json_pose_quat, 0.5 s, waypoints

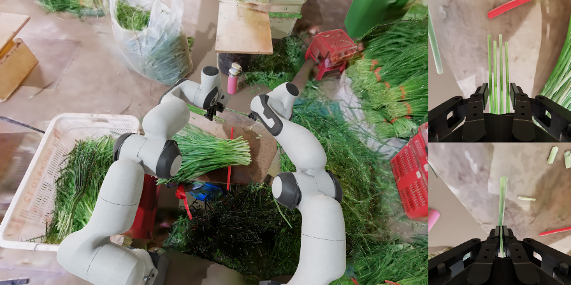R 816 -51 78, 16 44 -88, -96 28 -4, 4. L 767 150 85, 4 0 -100, -96 27 -4, 32. Camera 12 -28 1130, 49 11 -86, 21 -98 -1
{"right": {"position": [0.816, -0.051, 0.078], "rotation": [0.203, -0.587, 0.773, 0.129], "gripper": 0.004}, "left": {"position": [0.767, 0.150, 0.085], "rotation": [0.016, -0.605, 0.796, -0.012], "gripper": 0.032}}

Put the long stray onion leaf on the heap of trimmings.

{"right": {"position": [0.816, -0.051, 0.083], "rotation": [0.202, -0.588, 0.773, 0.129], "gripper": 0.000}, "left": {"position": [0.768, 0.151, 0.086], "gripper": 0.031}}
